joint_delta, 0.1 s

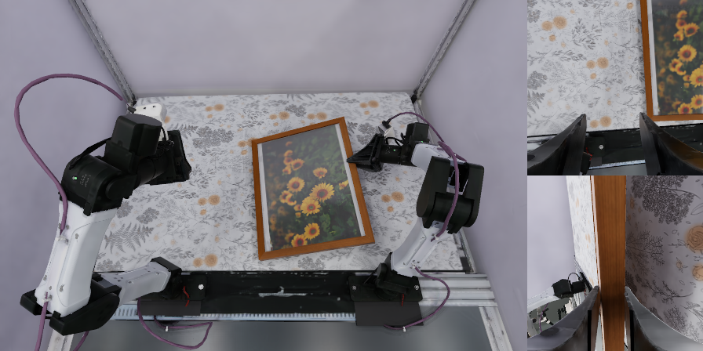R joints -16 106 63 -23 -63 14, 372 -242 109, 39 83 -40, 1 -44 -90, 22. L joints -28 65 102 -83 -14 -27, 199 230 361, 70 -10 -71, 1 -99 16, 52. Camera -158 19 959, 49 2 -87, 1 -100 -2

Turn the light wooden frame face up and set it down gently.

R500500501496505497494 L500500500500500500501
